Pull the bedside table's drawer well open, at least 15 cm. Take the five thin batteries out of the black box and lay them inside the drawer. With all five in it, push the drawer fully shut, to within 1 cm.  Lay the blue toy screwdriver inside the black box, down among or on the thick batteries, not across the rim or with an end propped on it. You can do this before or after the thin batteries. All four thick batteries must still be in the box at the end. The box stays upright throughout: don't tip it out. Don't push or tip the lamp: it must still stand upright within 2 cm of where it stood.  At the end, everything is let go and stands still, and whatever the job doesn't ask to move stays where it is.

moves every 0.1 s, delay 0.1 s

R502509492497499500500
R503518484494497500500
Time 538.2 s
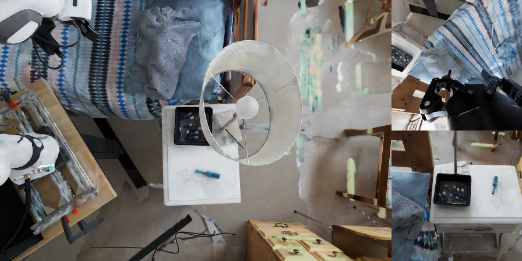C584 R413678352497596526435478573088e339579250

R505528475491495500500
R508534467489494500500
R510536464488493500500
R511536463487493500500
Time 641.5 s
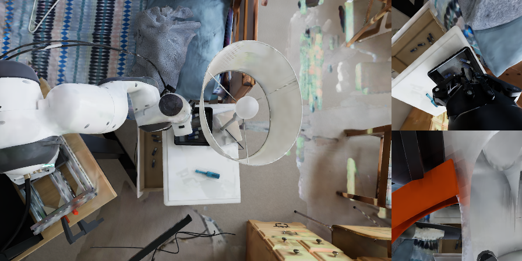C584 R488763292511599506551489585019e409613267

R494494499499472497500
R494494499499472497500e498494486
R494494499499472496500e498494487
R494494500498472496500
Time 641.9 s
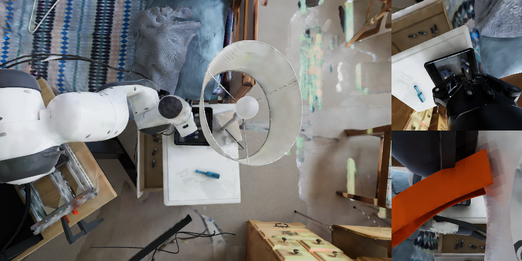C584 R489763292512599508526489596019e410613263

R494495501499473496500
R494495501499472496500
R495495499499472497500
R495496498499472497500
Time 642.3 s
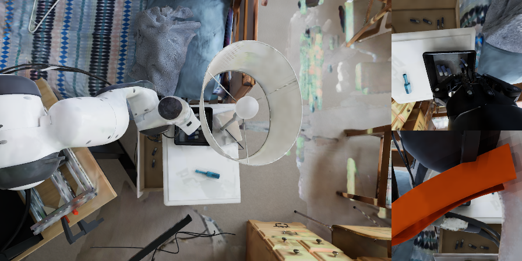C584 R488762293512599510498490599019e410613260

R495497499499472497500
R494498500498472497500
R493499500498472498500
R493500501498472498500
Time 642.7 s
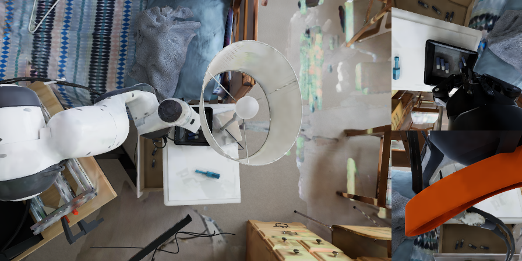C584 R489761293512598513474491596019e411613256

R493501501498472499500
R494502500498480499500
R496503499499488500500
R497503499499494500500
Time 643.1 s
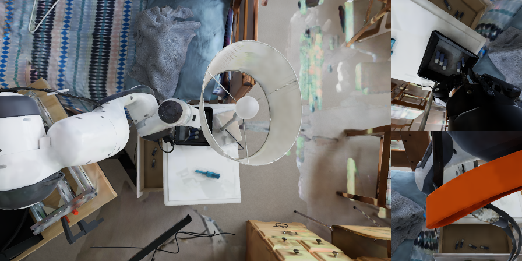C584 R488760294511598514452493588019e411613252

R497503500499496500500
R497503500
R497503500
R498502499
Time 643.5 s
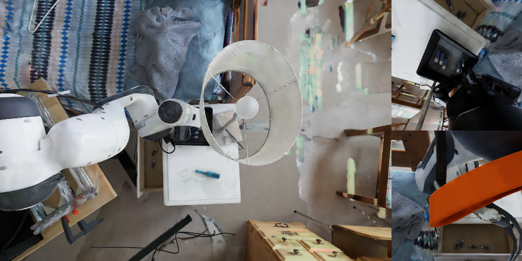C584 R487761294511598514448493585019e411614252

R499501499
hold
hold
hold
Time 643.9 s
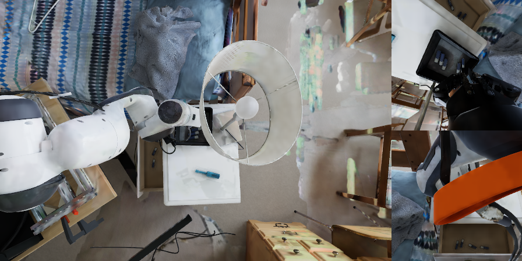C584 R487761294510598514447494585019e411614251

hold
hold
hold
hold
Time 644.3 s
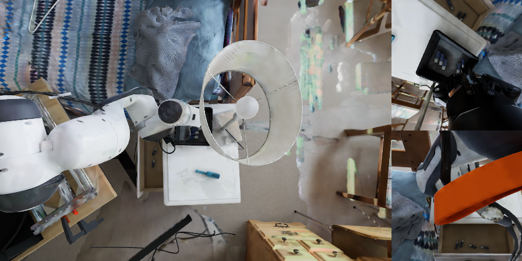C584 R487761294510598514448493585019e411614251

hold
R498508499500500501500
R496515499499499503500
R493528499498498504500
R494534499498497505500
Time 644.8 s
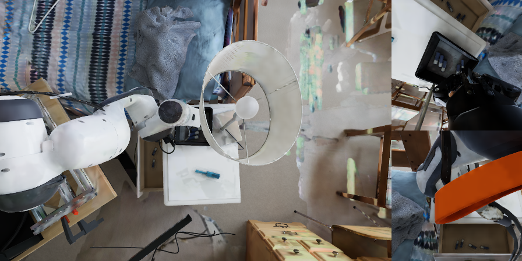C584 R486763294508599514448493585019e412615251

R496534499498496504500
R501532499498497502500
R504528500498497501500
R506524501
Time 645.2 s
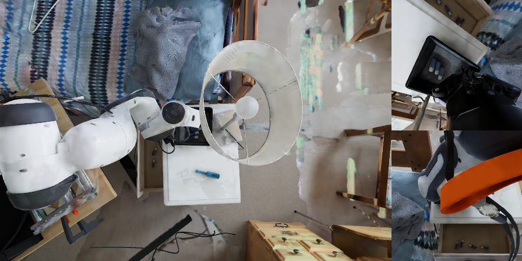C584 R483771294503599513447491584019e415620251

R506520501
R506517500
R506515500
R506511499
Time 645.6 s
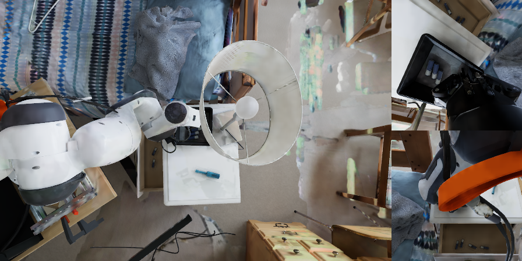C584 R483777295502599513447490584019e417625252

R506511499
R506511499
R505511499
R505510500
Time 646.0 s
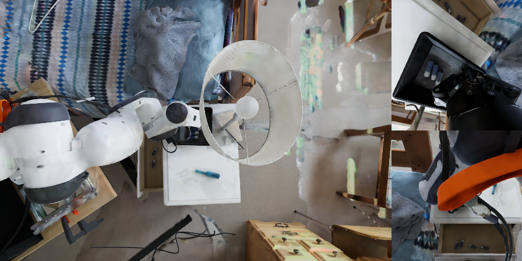C584 R483779295502599512447490584019e418626252

R504509500
R504507500
R505505499
R505504499
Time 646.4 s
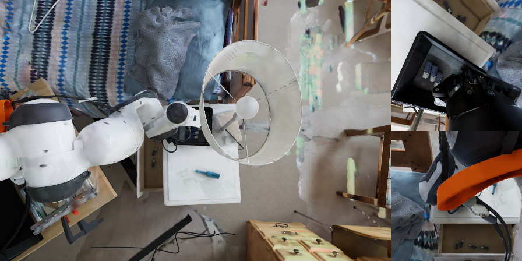C584 R483780295501599512447490584019e419627253

R505504499
R504503500
R503503501
R503502501
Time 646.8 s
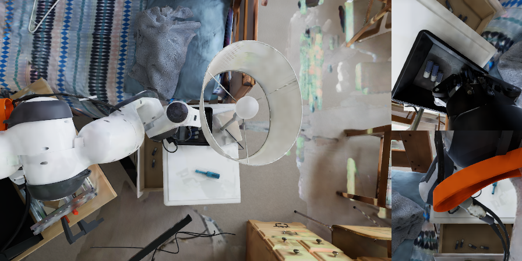C584 R484780294502599511446492584019e419628254

R502502500
R501502500
R501502500
R500502500
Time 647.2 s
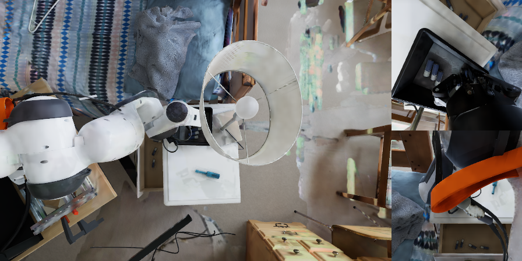C584 R484780295503599511446492584019e419628254

R500502500
R500502500
R500502500
R499502500
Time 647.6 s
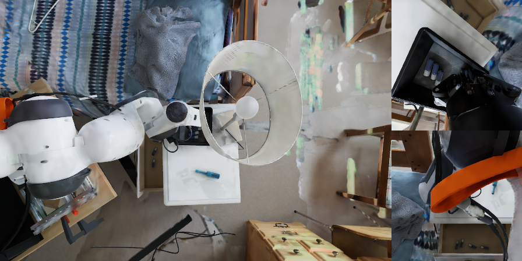C584 R485780295503599511445493583019e419628254

R499502500
R499502500501501500482
R499502500501501500482
R499502500501501500484
R497502502501500501491
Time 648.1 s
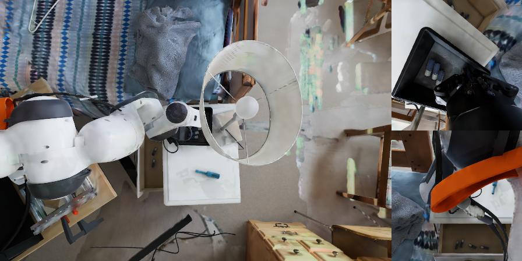C584 R485780294504599511445493583009e419628254

R497502502501500501491
R497502502501500501491
R497502502
R497502502
R497502502
R497502502
R497502502
R497502502
R497502502
R497502502
R497502502
R497502502
R497502502
R497502502
R497502502
R497502502
R497502502
R497502502
R497502502
R497492501
R497481499
R495462496
R493442493
R479439486499503502491
R462444478498505503491
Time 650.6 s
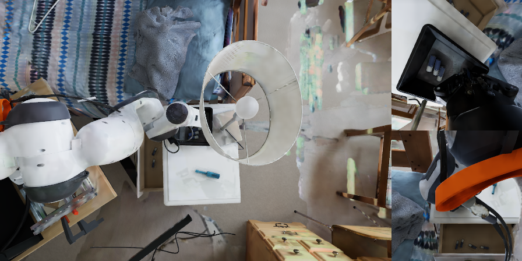C584 R487774294506599514446492584009e417624252

R451454475497506504491
R444470472497507504491
R444482470497509503491
R447491468497510502491
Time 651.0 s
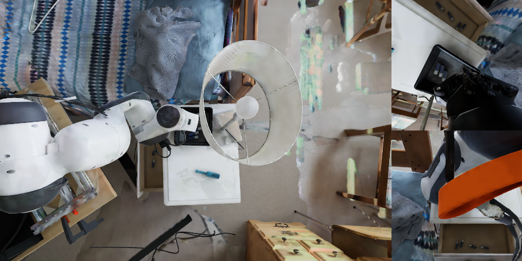C584 R478768289504599512448492585009e412615250

R452499465497511502491
R457504465496510501491
R461507466496510501491
R463509467496509501491
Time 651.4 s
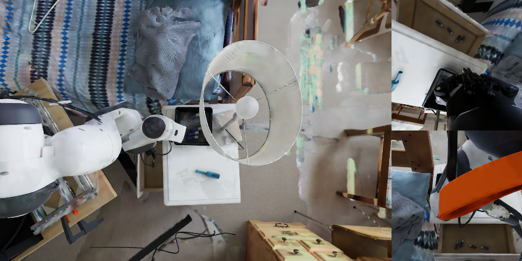C584 R466772279505599510456493590009e410613249

R460514464496509503491
R461518462496510503491
R467521466497510502491
R471523470497510501491
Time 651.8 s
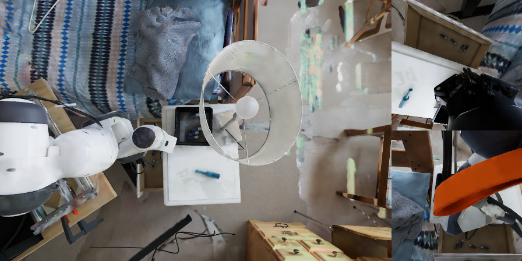C584 R457778269503600507463495593009e411615250

R474524474498509501491
R479526476498509501491
R483528477498510501491
R486530476498510501491
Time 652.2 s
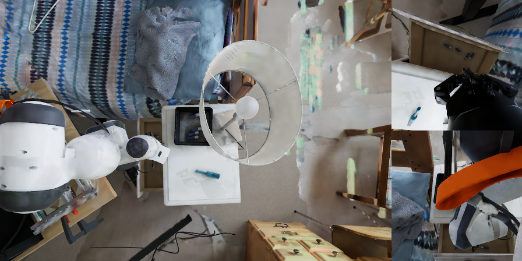C584 R450788259503600504470497595009e416622250

R489537474497511502491
R495541475498511501491
R500542479498511501491
R502543485499509500491
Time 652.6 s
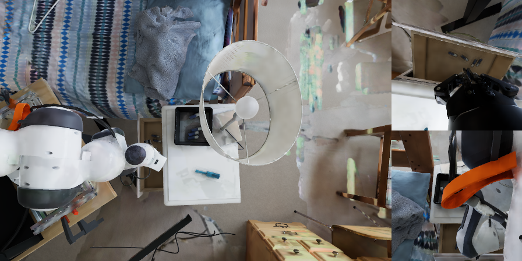C584 R446800251501600501477499597009e420632249

R504544491499508500491
R505541494500507500491
R505531497500506500491
R506526499500506500491
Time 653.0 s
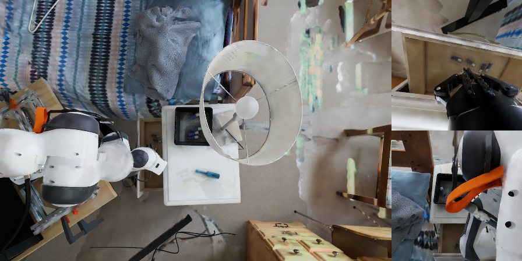C584 R445813248501600500480500598009e424644248

R506521500500505499491
R506517501500505499491
R505514502500505499491
R505511502500505500491
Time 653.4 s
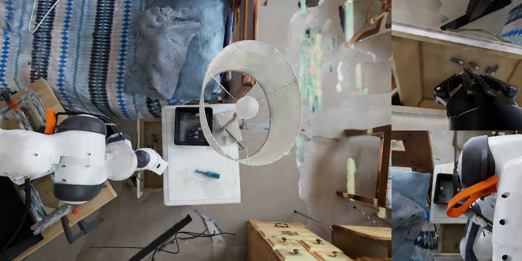C584 R445820247501600500481500598009e425652248

R505508502500504500491
R505506502500504500491
R505505502500504500491
R504505502500504500491
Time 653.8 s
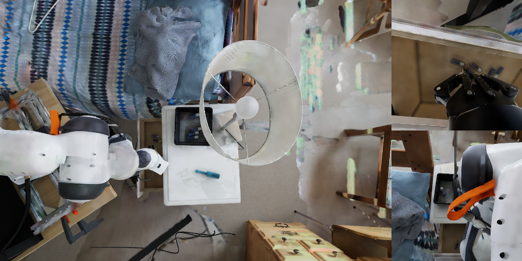C584 R446824247501600500481500598009e425656248

R504504502500504500491
R504501503500505500491
R504498503500505500491
R504496503501505500491
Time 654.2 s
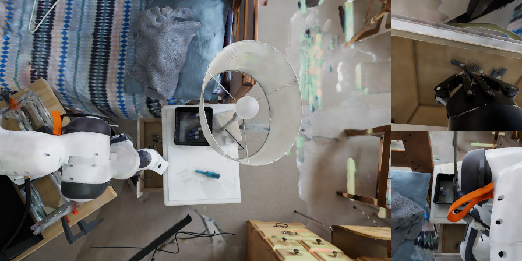C584 R446826247501600500481500598009e425658248

R504495503501504500491
R504494503501504500514
R503494503501504500509
R502494503501503500509
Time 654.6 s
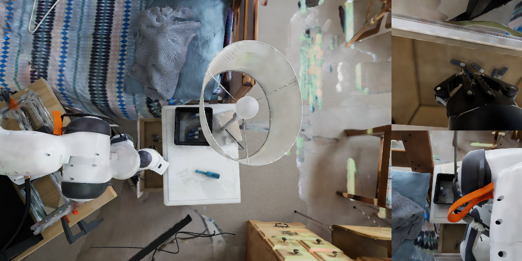C584 R446826247501600500483501599013e425659249

R501495503
R500495502
R499495501
R497496500
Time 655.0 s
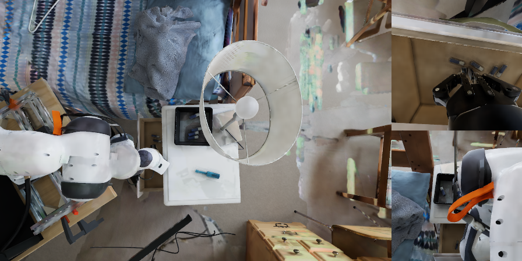C584 R447826248502600500485500599018e425658248

R496497499
R495498499
R496499500
R498499500
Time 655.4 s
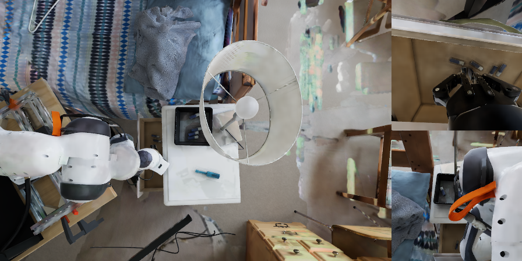C584 R447825247502600501486500599018e425658248

hold
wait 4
R499489500499499501500
R499477500498499501500
R498456503492501501500
